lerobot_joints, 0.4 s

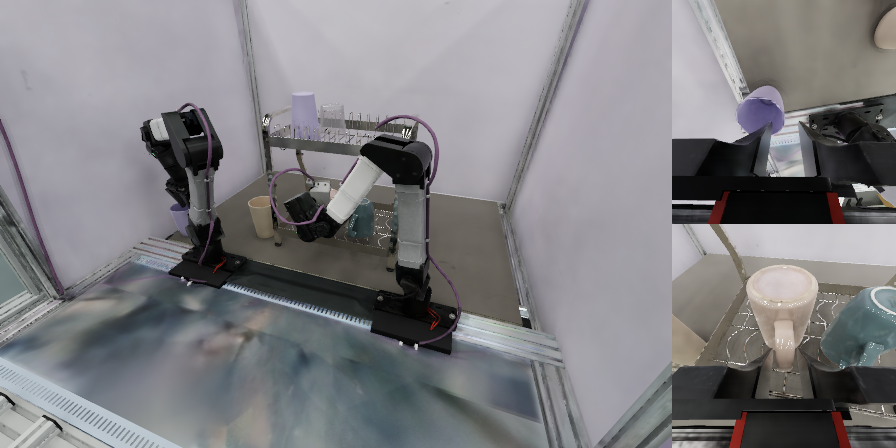R joints 83 98 39 28 72 30, 193 16 97, 97 15 -19, 16 -99 0, 40. L joints 65 69 56 -73 19 73, 101 463 126, 32 -8 -94, -17 -99 3, 43. Camera -578 -304 584, 81 29 -51, 34 -94 0
{"right_j1.pos": 83.3, "right_j2.pos": 98.3, "right_j3.pos": 38.9, "right_j4.pos": 27.6, "right_j5.pos": 71.8, "right_j6.pos": 29.9, "right_grip.pos": 43, "left_j1.pos": 64.9, "left_j2.pos": 68.8, "left_j3.pos": 56.2, "left_j4.pos": -73.3, "left_j5.pos": 19.2, "left_j6.pos": 73.3, "left_grip.pos": 46}

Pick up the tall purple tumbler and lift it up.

{"right_j1.pos": 89.1, "right_j2.pos": 94.9, "right_j3.pos": 41.1, "right_j4.pos": 11.2, "right_j5.pos": 74.8, "right_j6.pos": 41.1, "right_grip.pos": 44, "left_j1.pos": 65.5, "left_j2.pos": 68.8, "left_j3.pos": 47.2, "left_j4.pos": -61.8, "left_j5.pos": 19.8, "left_j6.pos": 73.8, "left_grip.pos": 46}
